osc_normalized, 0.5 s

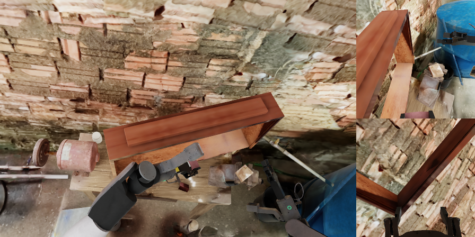R 451 -295 284, 93 33 17, -34 55 76, 70. L 453 -9 300, 35 -72 -60, -92 -38 -8, 44. Camera 158 180 1179, 47 -14 -87, -6 -99 13

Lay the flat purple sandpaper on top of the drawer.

[0.000, 0.000, 0.000, 0.000, 0.000, 0.000, -0.99, 0.267, -0.167, 0.533, 0.018, 0.042, -0.170, -0.08]
